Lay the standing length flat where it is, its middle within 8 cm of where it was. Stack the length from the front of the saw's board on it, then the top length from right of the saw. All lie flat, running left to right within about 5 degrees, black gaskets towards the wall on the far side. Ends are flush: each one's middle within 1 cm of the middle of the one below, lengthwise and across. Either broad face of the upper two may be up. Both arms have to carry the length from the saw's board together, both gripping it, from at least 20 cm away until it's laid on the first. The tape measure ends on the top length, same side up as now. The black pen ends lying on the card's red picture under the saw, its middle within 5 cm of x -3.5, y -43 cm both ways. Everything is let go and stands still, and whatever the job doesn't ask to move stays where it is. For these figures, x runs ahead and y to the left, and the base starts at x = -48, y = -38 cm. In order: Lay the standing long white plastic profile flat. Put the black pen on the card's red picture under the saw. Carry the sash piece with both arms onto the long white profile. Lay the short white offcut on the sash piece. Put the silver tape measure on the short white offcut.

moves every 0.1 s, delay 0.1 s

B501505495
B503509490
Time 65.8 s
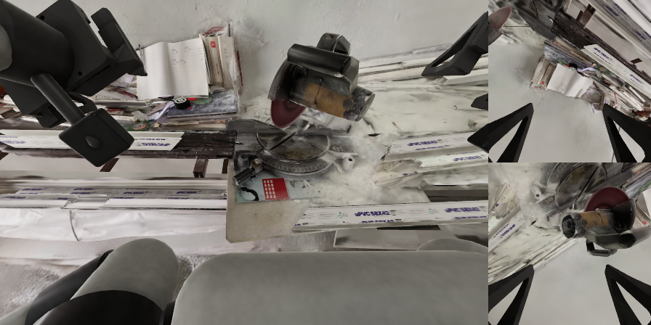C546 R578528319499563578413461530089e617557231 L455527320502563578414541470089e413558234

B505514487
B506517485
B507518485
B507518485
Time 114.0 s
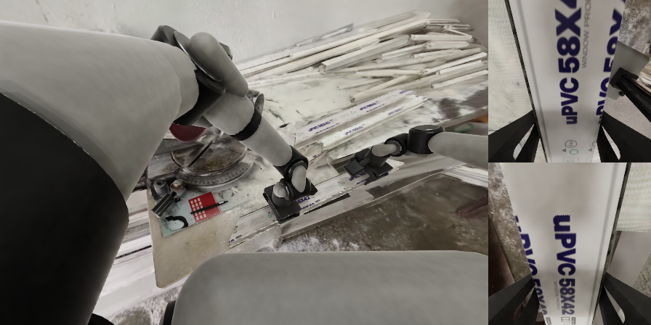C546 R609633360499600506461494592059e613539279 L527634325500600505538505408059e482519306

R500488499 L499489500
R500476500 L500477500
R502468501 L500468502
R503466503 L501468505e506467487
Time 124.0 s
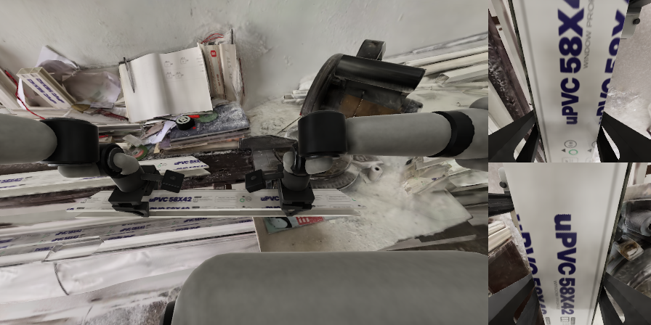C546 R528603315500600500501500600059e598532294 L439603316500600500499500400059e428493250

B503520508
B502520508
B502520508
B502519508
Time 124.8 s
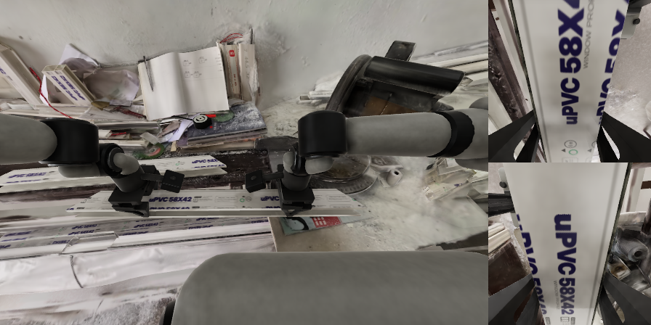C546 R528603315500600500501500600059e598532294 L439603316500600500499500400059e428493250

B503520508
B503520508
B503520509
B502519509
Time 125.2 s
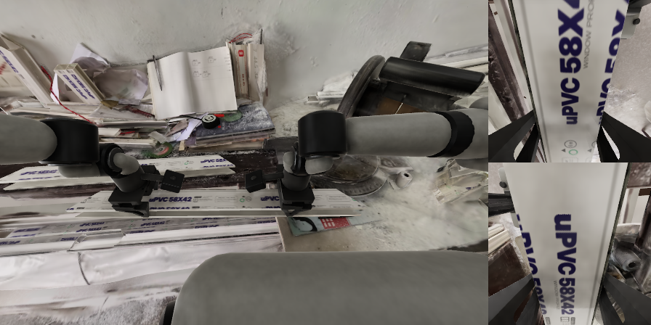C546 R528603315500600500501500600059e598532294 L439603316500600500499500400059e428493250

B502519509
B502519508
B502519508
B503519509
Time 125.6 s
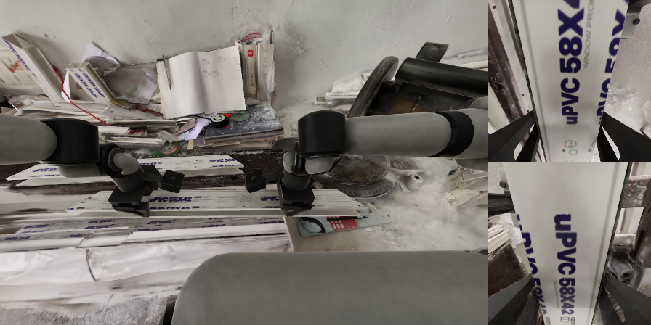C546 R528603315500600500501500600059e598532294 L439603316500600500499500400059e428493250

B503519509
B503519508
B502520508
B502520508
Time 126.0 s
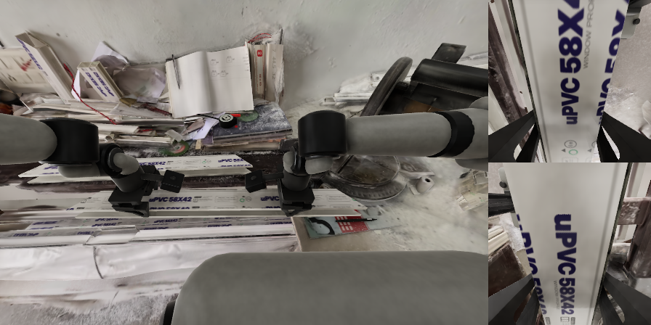C546 R528603315500600500501500600059e598532294 L439603316500600500499500400059e428493250

B502520509
B502519509
B502519509
B502519509
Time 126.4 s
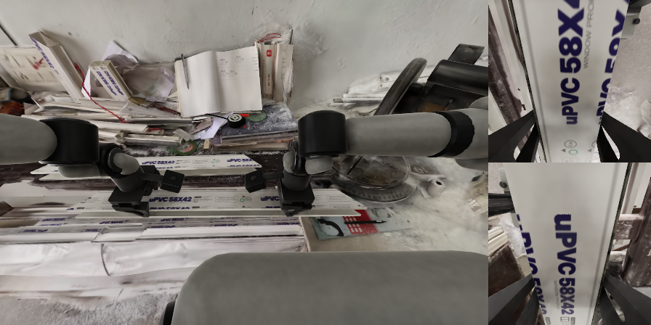C546 R528603315500600500501500600059e598532294 L439603316500600500499500400059e428493250

B503519508
B503519508
B503519508
B502519509
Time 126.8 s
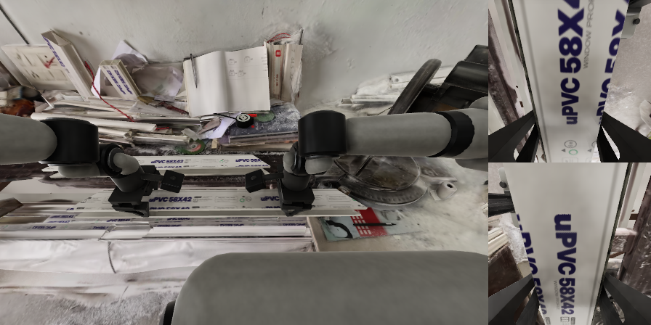C546 R528603315500600500501500600059e598532294 L439603316500600500499500400059e428493250

B502519509
B502520509
B502520508
B502515506
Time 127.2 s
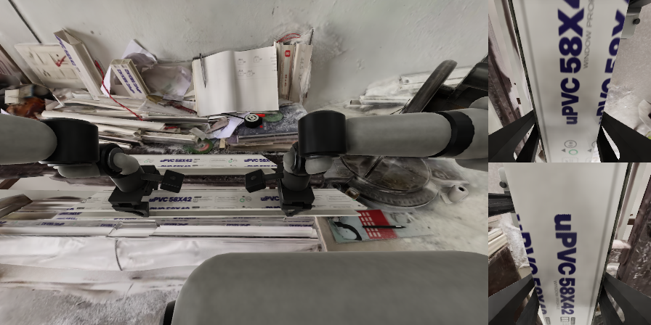C546 R528603315500600500500500600059e599532293 L439603316500600500499500400059e429493250

B502509503
hold
hold
hold
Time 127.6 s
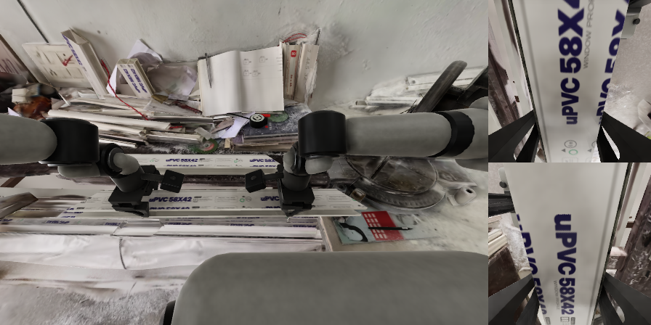C546 R528603315500600500500500600059e597532294 L439603316500600500499500400059e428493251

hold
R489496508 L490496509500501500490
R479492517 L479492518
R469487524500501500490 L469487528
R467486526 L468487530e490511508
R465487525e462481519 L466488529500501500490e489513510
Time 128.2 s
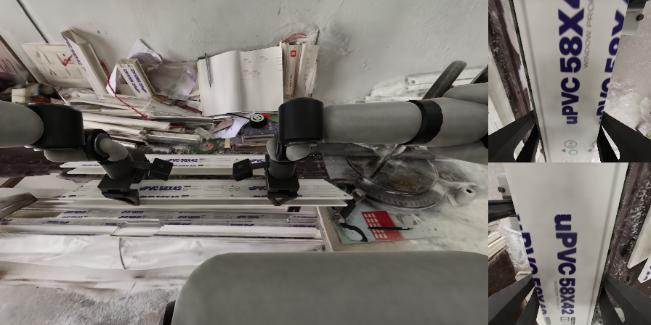C546 R520600323499600501502499600059e590531300 L431598325500600501498501400059e428494253

R464486524e460476516 L465492525
R463487524 L465493525
R465486527 L467489530500501500490
R466490529500501500490 L468493532
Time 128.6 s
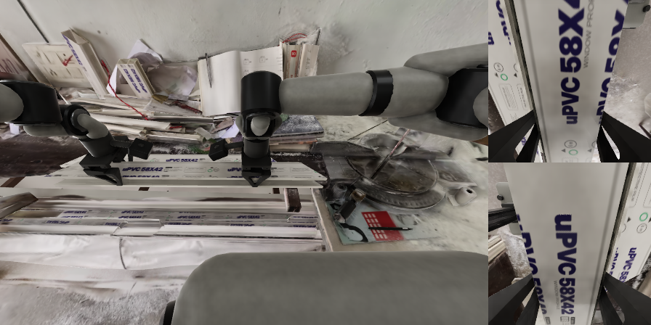C546 R506595334500600500502500600059e575524306 L417594337501600500498500400059e426498260

R467494531 L470497533
R471502533e457484502 L474505535
R475507534e457487500 L478511537
R481510532 L483515535
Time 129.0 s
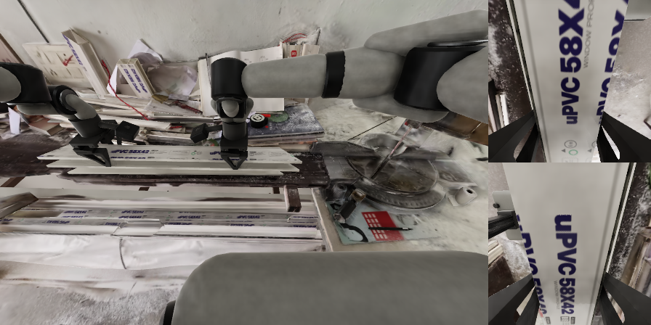C546 R494594348499600501503499600059e559519308 L405592351500600501497501400059e427504272

R483511528 L487517530
R488509520 L491514520
R491508511 L494512512
R495504504 L497508505
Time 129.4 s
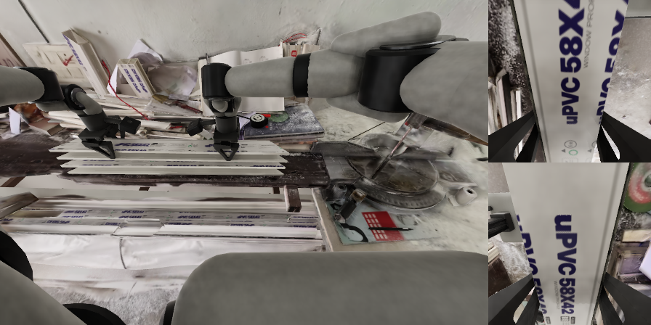C546 R489598360500600501503499600059e548519308 L400597363501600501497501400059e431513286

R497501500 L499504502
R498500498 L500502499e496501497
R498500498 Le495501497
R498500498 L498501498
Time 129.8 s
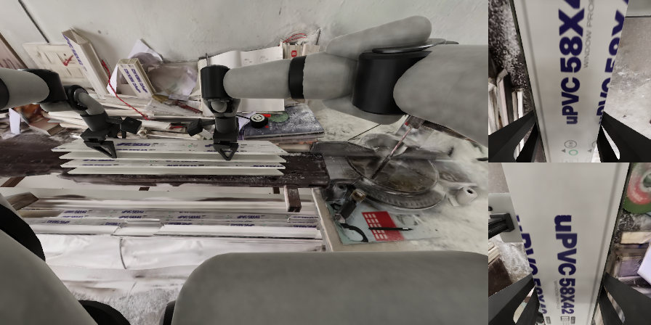C546 R489598360501600501504499600059e547520308 L400598364501600501496501400059e431515287

R498500498 L499502498
R498500498
R498500499
hold
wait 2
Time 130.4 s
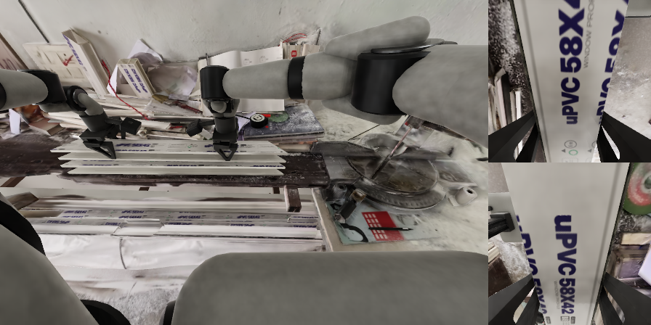C546 R489599360501600501503499600059e547520308 L399598364501600500497500400059e430515287

hold
R499505497 L500505498
R498510495 L499510494
R499512495500499499490 L498512495
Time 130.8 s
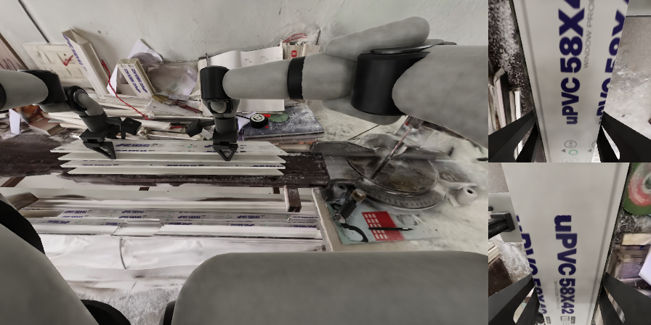C546 R488599360500600501503499600059e547520308 L399598363500600500497500400059e430515286

R499512496 L499512498
R500506499 L502507502
R500503500 L501502502
hold
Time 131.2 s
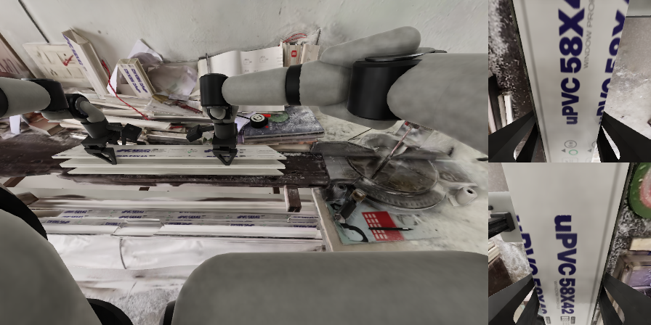C546 R488602359501600500502500600059e546522309 L399602361501600500497500400059e429516286

hold
L501501502
L501501502
hold
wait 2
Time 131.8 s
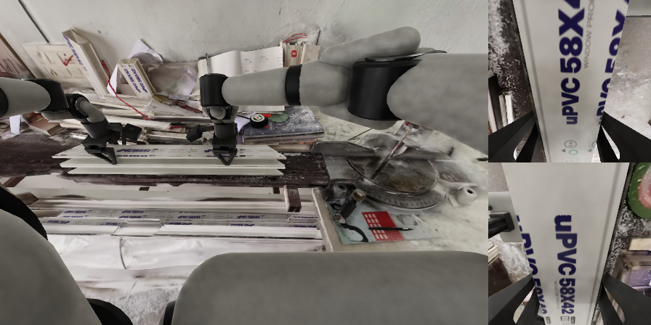C546 R488602359501600501503499600059e546522309 L399602362501600500497500400059e429516286

R499500500500500500530 L500500500500500500531
R499500500500500500530 L500500500500500500531
R499500499499500501526 L500500500500500500527
R502501500499501500507 L503500501500500499507
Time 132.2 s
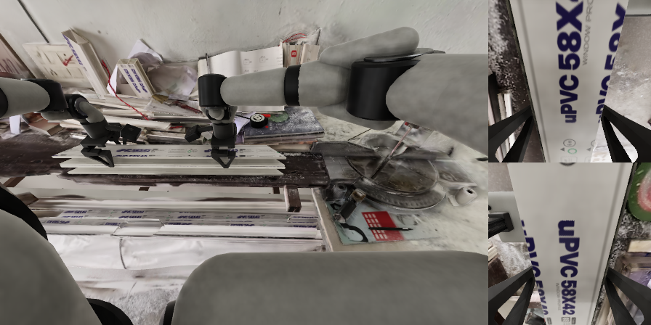C546 R487602359501600501501499600084e546522309 L398602362500600500498500400084e430516286

R503501501 L503500501
R503500501 L503500501
R503500501
R508487501 L502485500
R512474500 L501470500
R523459500 L501452497
